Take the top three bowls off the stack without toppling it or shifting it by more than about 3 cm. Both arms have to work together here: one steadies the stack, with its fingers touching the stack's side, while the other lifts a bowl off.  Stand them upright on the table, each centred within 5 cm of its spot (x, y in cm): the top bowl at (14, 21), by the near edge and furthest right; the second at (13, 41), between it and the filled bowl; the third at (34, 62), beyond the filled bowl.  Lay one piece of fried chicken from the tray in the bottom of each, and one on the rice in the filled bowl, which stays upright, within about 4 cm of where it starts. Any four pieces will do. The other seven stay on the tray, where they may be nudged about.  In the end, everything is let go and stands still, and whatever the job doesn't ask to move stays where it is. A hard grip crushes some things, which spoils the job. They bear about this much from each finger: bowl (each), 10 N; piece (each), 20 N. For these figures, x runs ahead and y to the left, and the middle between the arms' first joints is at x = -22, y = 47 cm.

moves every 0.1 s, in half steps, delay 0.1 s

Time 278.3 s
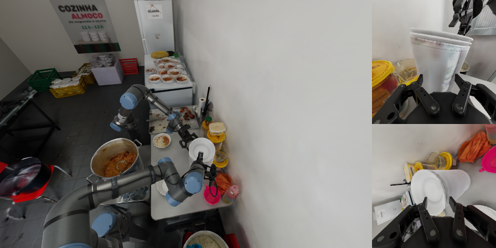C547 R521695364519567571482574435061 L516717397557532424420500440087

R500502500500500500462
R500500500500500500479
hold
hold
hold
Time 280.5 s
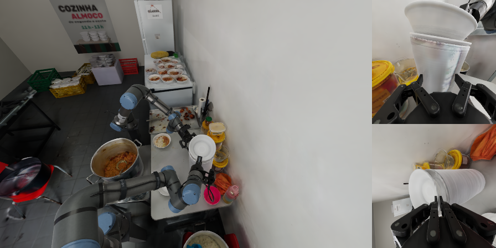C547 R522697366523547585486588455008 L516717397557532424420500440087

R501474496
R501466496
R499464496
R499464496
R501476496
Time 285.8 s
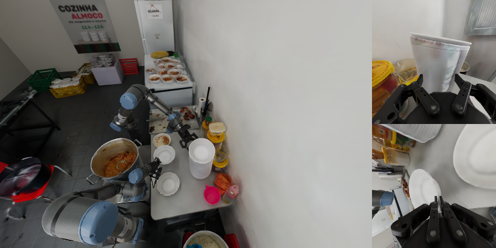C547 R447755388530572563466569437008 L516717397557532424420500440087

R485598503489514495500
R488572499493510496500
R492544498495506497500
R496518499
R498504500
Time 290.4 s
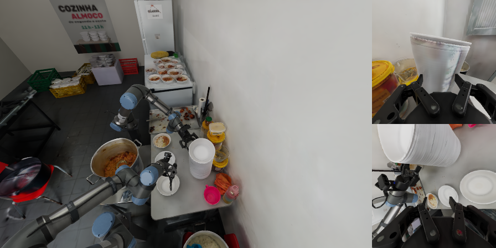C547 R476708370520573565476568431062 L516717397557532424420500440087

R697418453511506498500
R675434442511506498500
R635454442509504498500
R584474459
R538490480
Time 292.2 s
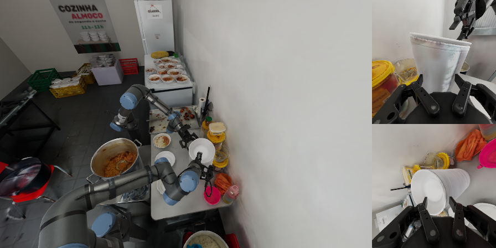C547 R520697365523568570474573437062 L516717397557532424420500440087

R500502500500500498461
R500500500500500498462
R500498500500500500479
hold
hold
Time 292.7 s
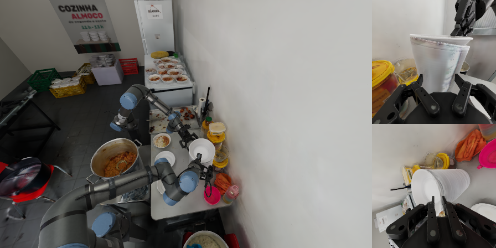C547 R520697364523568570475574437022 L516717397557532424420500440087

hold
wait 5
R501504504
R502508509
R503514511
R503518511
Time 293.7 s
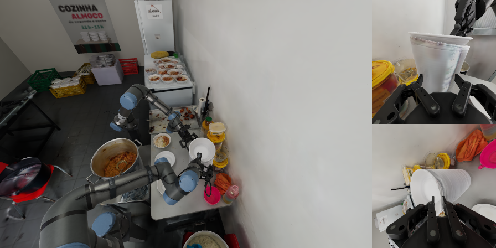C547 R520698366524567570475574437022 L516717397557532424420500440087

R503516505500500502485
R500512500500500502485
R500508500513502497485
R500506500525502490500
R502506500534502488500
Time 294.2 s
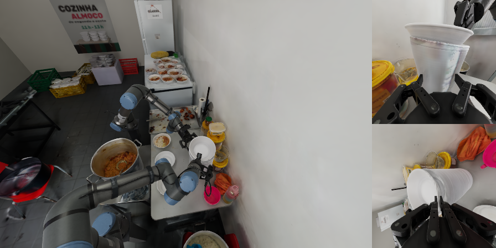C547 R520699367525563573476577441007 L516717397557532424420500440087

R502506500534500488500
R502498499522500493500
R500490498509500498500
R499478496
R499472496
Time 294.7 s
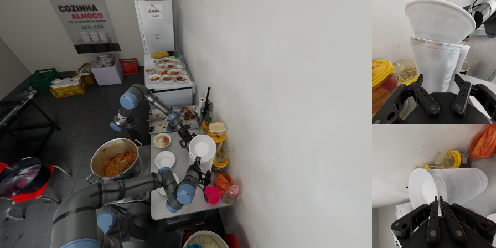C547 R521697367529548583481588456007 L516717397557532424420500440087

R499468494
R501468494
R501468494
R501468496
R499468494
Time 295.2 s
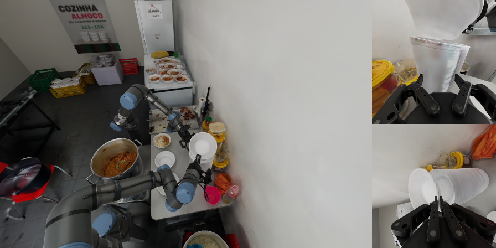C547 R520690366529548583481588456007 L516717397557532424420500440087

R499468494
R501482496
R500492498
hold
hold
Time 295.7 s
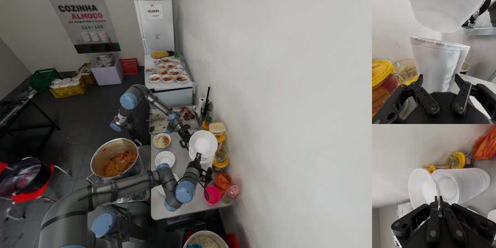C547 R520686366529548583481588456007 L516717397557532424420500440087

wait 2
L502504509504500499500
L508512533512496501500
L516526570524494504500
L518538605535492507500
L511554634545492509500
L492562650551494510500
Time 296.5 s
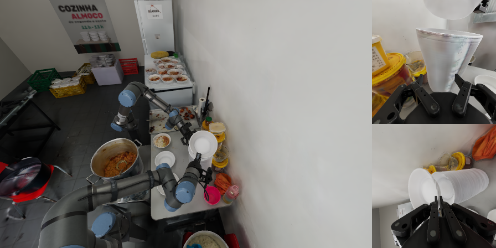C547 R520686365529548583481588456007 L519723411558546432422508438087

L472570664554500515500
L451572667555506520500
L432570660552510523500
L418564643544512523500
L417554620536514521500
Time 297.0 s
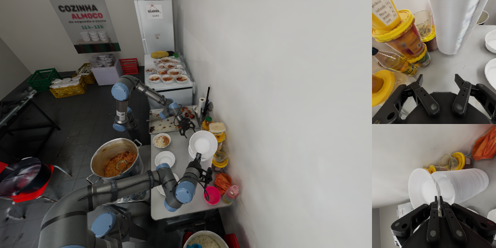C547 R520686365529548583481588456007 L509740447547577457418521447087

L429540590526512519500
L454524555518508513500
L478510523507504506500
L494502507
hold
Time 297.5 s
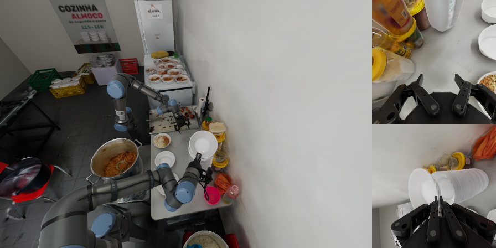C547 R520686365529548583481588456007 L497747463535588467412519456087

hold
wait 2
L497514528507500504500
L487552598525504516500
L465592679545510534500
L437606725554516548500
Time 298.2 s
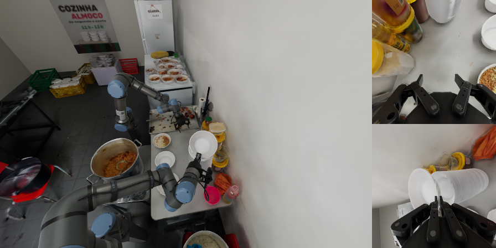C547 R520686365529548583481588456007 L496752474529592475410518460087

L419588713547520551500
L433554648529518540500
L466524570514510520500
L492506517503502505500
hold
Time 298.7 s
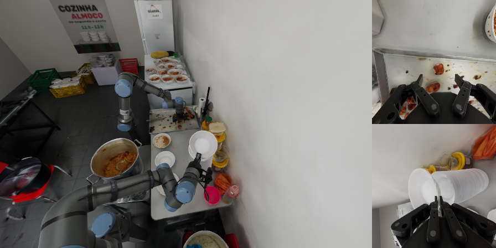C547 R520686365529548583481588456007 L483767508500600500404500473087

hold
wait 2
R485498511
R445494538497500503500
R386488569494498507500
R333486587489494510500
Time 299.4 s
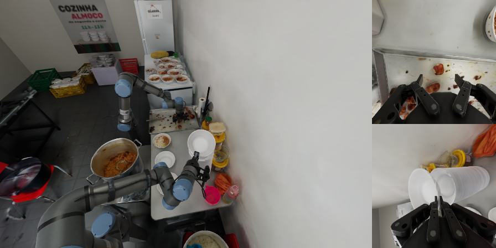C547 R514685369528549582480587455007 L483767508500600500404500473087

R301488581489494510500
R291494562490494508500
R301502538492496506500
R329508516493496504500
R370512503
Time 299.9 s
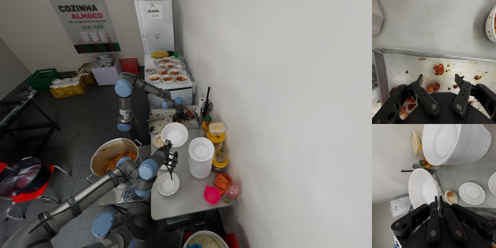C547 R467684384521558579476581447007 L483767508500600500404500473087

R420510497
R465506500
R492500500
hold
hold
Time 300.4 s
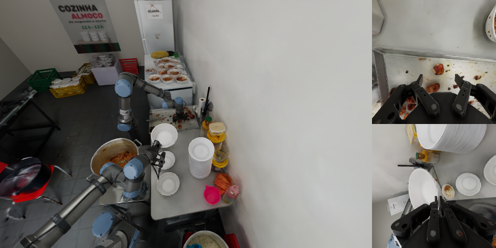C547 R457685383521558578476581446007 L483767508500600500404500473087

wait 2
R502502507
R513510524498500500500
R526526547496502501500
R540542572492506500500
R552560591491508502500
R560578609490510500500
R563600620487510501500
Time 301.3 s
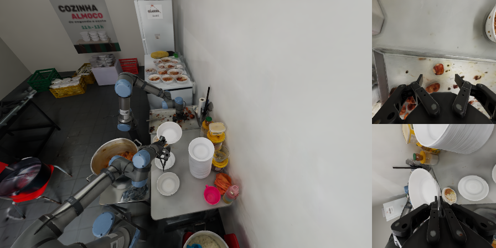C547 R465694398523562575474578443007 L483767508500600500404500473087

R561620628486510499500
R561640628486510499500
R556658625486510499500
R550672615486512499500
R543678603486512499500
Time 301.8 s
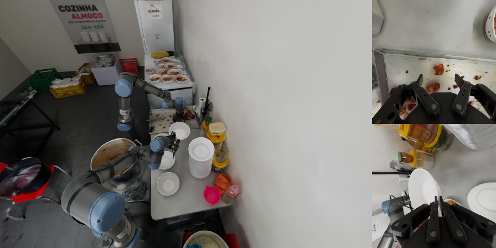C547 R479724426530570565470572437007 L483767508500600500404500473087

R534678589486510497500
R528672573488508497500
R519658556490508498500
R515634541492506498500
R507602529494504499500
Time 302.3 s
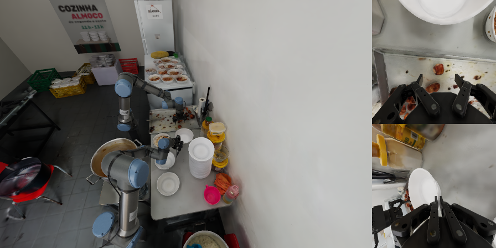C547 R486763444536575556466566433007 L483767508500600500404500473087

R504564515
R501528506
R500508500
hold
hold
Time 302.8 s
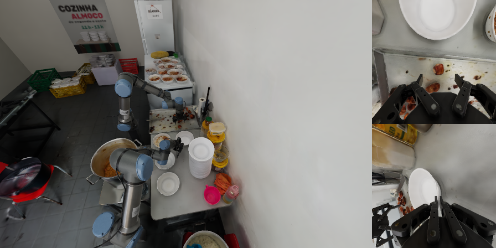C547 R487774447537575554466565433007 L483767508500600500404500473087

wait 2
R500502500498500500521 L500500500500500500460
R500502500498500500521 L500500500500500500460
R500500500498500500520 L500500500500500500460
R500498500500500500507 L500498500500500500468
R500496500 L500498500500500500483
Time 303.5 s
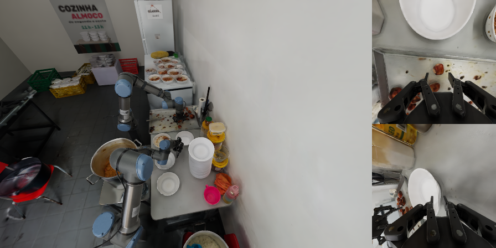C547 R487774447537576554465565432028 L483767508500600500404500473047

R500494502 L500498500500500500493
R500496500
R500496502
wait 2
R496484485
R485454443500500508500
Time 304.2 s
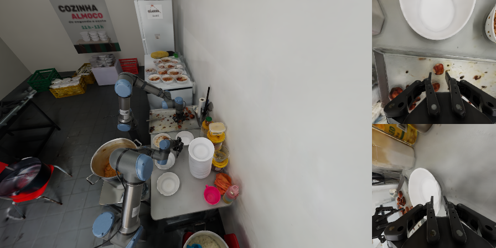C547 R487773447537576554466565432028 L483767508500600500404500473040

R467422389498500516500
R452404344499500522500
R439410327499500522500
R440432339499500520500
R457460389499500514500
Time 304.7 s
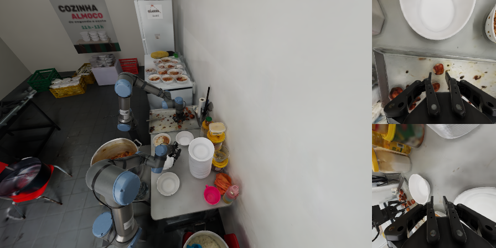C547 R477756418526581553457559431028 L483767508500600500404500473040

R480484448501500506500
R495498486
hold
R502504499
R502504499
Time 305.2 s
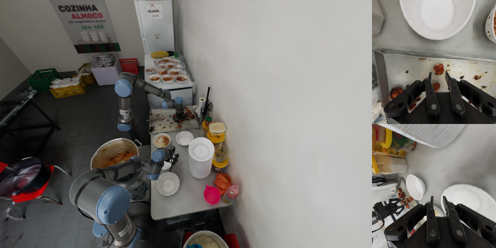C547 R473752408523582553455557431028 L483767508500600500404500473040

hold
hold
hold
R509494490
R530474462498500500500
R557444419
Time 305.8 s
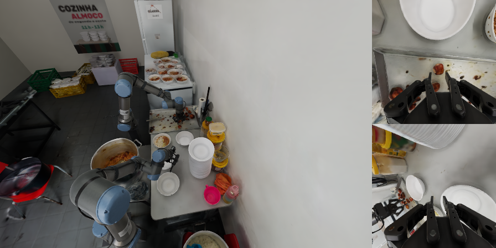C547 R474752407523582553455557431028 L483767508500600500404500473040

R578414375497500497500
R586392334499500494500
R580376299500500492500
R562368272500500492500
R532368257500498492500
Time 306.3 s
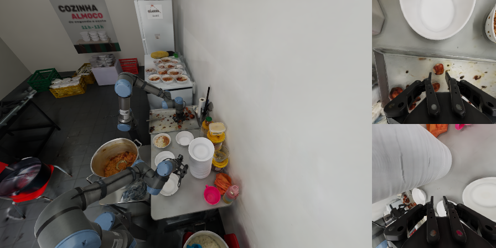C547 R492728366526582552457557430028 L483767508500600500404500473040

R501370257503498488500
R470378270503500486500
R445390295503502486500
R429408326503502486500
R426424363503502486500
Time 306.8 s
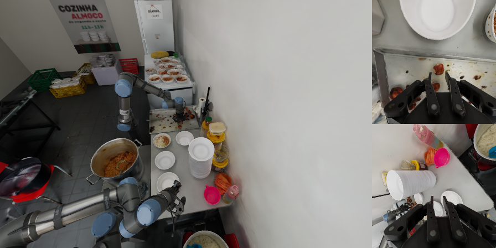C547 R485701316533578553463563432028 L483767508500600500404500473040

R437444402503500488500
R458468444501500494500
R481486477
R495496495
hold
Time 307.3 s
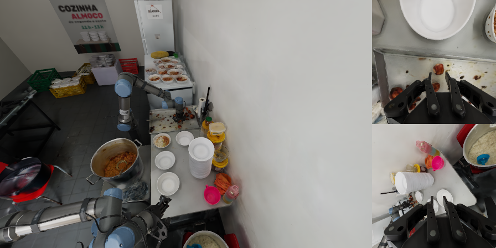C547 R477694303537575554465565433028 L483767508500600500404500473040

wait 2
L500528500
L499576498
L495598497
L495564497
L497522497
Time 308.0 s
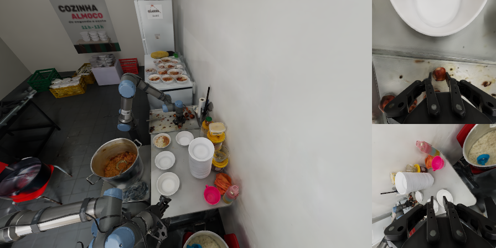C547 R477694303537575554466565433028 L482779508500600500404500473040

L499504498
hold
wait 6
L500500500500500500493
L500498500500500500493
L500498500500500500493
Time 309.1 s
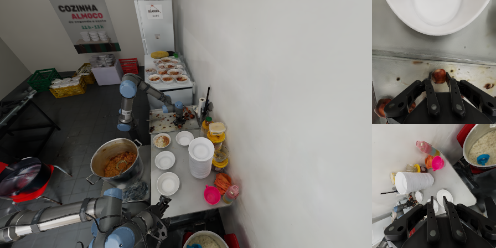C547 R477694303537575554466565433028 L482779508500600500404500473037

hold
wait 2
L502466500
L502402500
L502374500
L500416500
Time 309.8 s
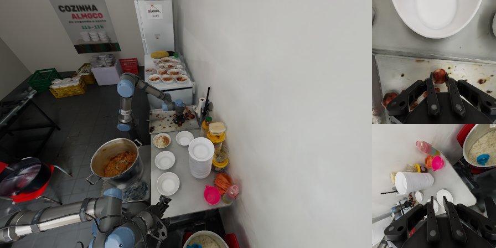C547 R477694303537575554466565433028 L482770508500600500404500473033

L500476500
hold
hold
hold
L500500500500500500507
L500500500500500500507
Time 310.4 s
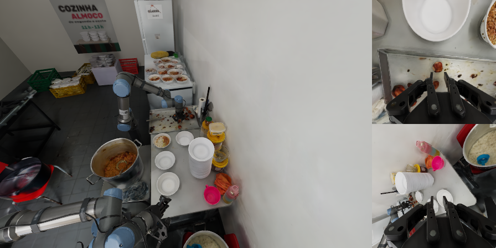C547 R477694303537575554466565433028 L482763508500600500404500473033

L500500500500500500507
hold
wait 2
L502536499
L503602495
L499628494
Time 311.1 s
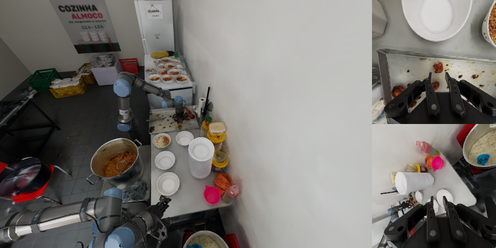C547 R477694303537575554466565433028 L483770507500600500404500473040

L497582495
L498524500
hold
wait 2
L500498500500500500493
L500498500500500500493
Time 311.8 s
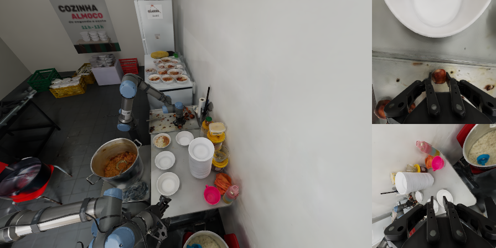C547 R477694303537575554466565433028 L482780507500600500404500473040

L500498500500500500493
hold
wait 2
L502466500
L502402500
L502376500
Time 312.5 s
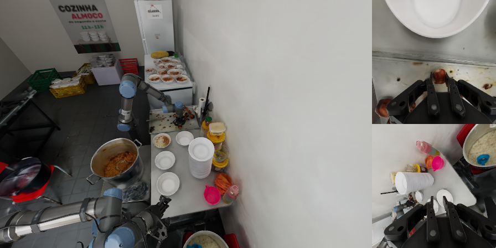C547 R477694303537575554466565433028 L482776507500600500404500473033

L500418500
L498478500
hold
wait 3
L511498482500510500500
L532496438500536500500
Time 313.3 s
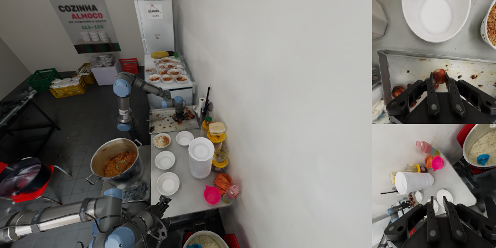C547 R477694303537575554466565433028 L483763506500600500403500474033

L557494374500568500500
L566496323500592502500
L558496302500598502500
L541500316500588500500
L522502369500560500500
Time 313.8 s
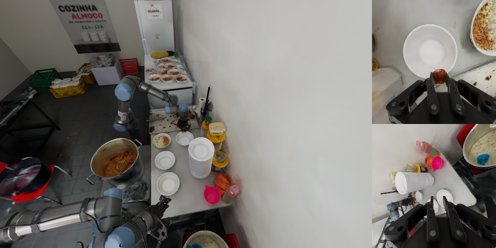C547 R477694303537575554466565433028 L495761474500600500405500532033

L506504440500526500500
L501502486
hold
hold
hold
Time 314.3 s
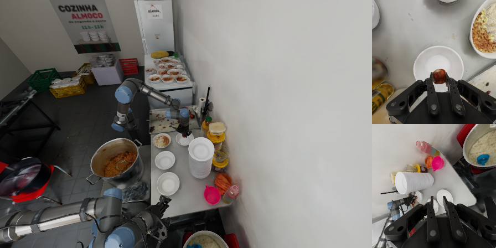C547 R477694303537575554466565433028 L496762462500600500413500549033

L502538500
L501606504
L497634505
L495588505
L498528501
hold
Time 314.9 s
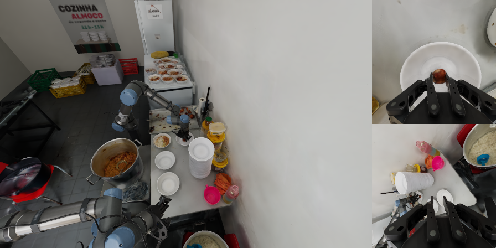C547 R477694303537575554466565433028 L496779463500600500413500548033

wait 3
L498500500502500500506
L498500500502500500506
L498500500500500500505
hold
hold
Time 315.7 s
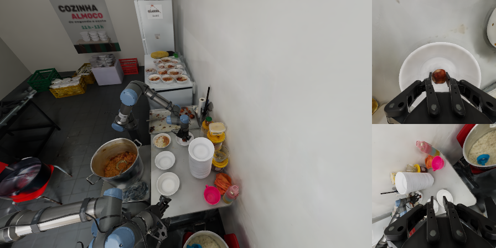C547 R477694303537575554466565433028 L496780463500600500413500549038

hold
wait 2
L502464499
L502400499
L502374500
L500418500
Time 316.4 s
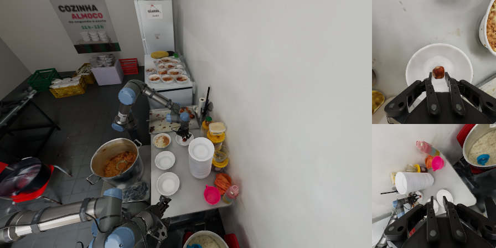C547 R477694303537575554466565433028 L496769463500600500413500549038

L500476500
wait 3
L501500513
L501502546500504500500
L501502591500508500500
L496500633500514500500
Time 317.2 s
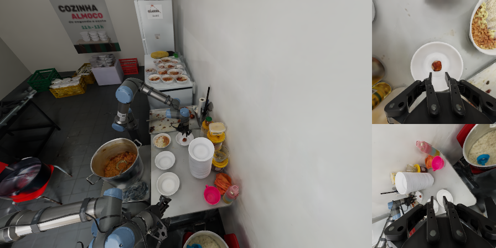C547 R477694303537575554466565433028 L496763470500600500414500551038

L488500660500516500500
L477504678500518500500
L466504681500518500500
L455506674500518500500
L450504657500516500500
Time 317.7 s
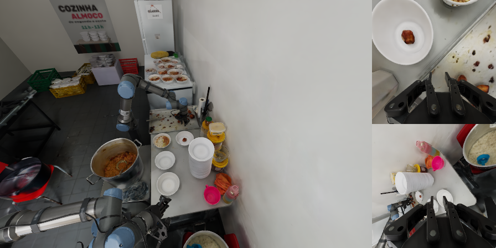C547 R477694303537575554466565433028 L491764509500600500422500562038

L449506632500514500500
L457504601500510500500
L471502561500506498500
L487500528
L497500505
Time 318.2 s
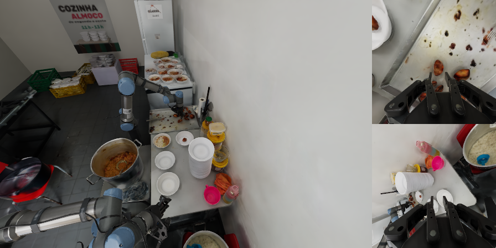C547 R477694303537575554466565433028 L482765530500600500426500568038

hold
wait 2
L500530500500502500500
L499588498500506500500
L495612497500508502500
L493574496
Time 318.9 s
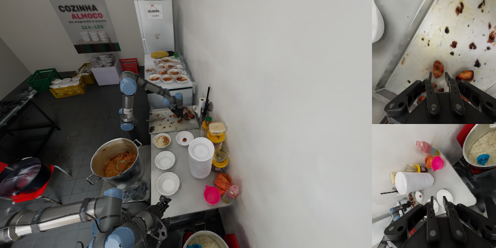C547 R477694303537575554466565433028 L482777530500600500428500570038

L496522499
hold
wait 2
L500500500500500500493
L500500500500500500493
L500500500500500500493
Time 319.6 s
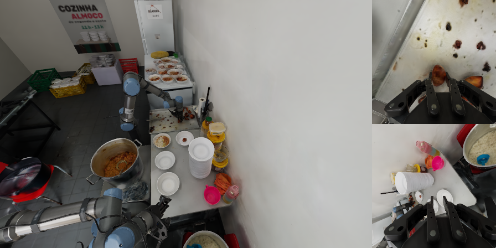C547 R477694303537575554466565433028 L482780530500600500429500570032

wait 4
L500504500
L500504500
L500504500
hold
hold
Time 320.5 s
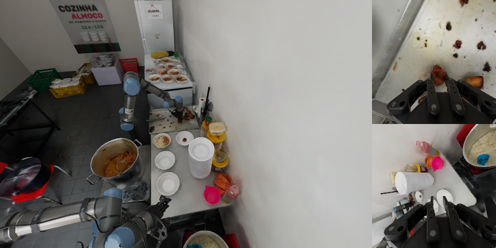C547 R477694303537575554466565433028 L482780530500600500429500570032

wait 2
L502466500
L502400500
L502370500
L500412500
L500472500
L502496500
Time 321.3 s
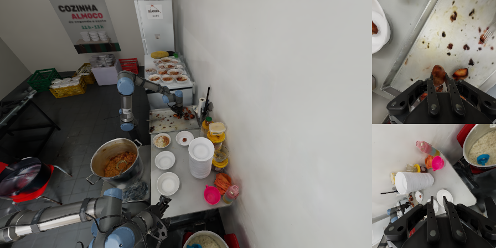C547 R477694303537575554466565433028 L481764530499600500429500570032

L502496500
L502496500
L502496500
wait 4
L495498478
L483496420
L458496344
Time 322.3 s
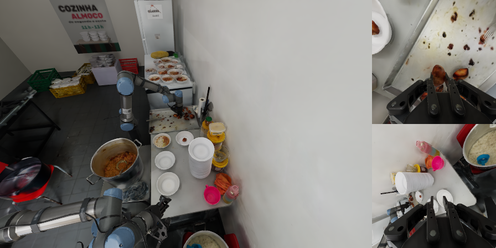C547 R477694303537575554466565433028 L481763527500600500429500570032

L426494280
L390494251
L357494249
L339498273
L339500315
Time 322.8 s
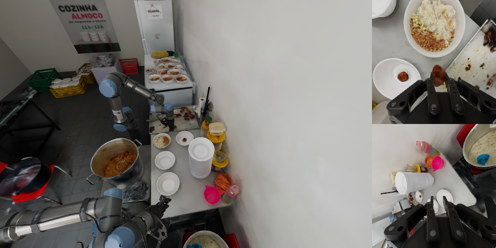C547 R477694303537575554466565433028 L459762477500600500429500570032

L360502365
L406502422
L457502467
L491502494
hold
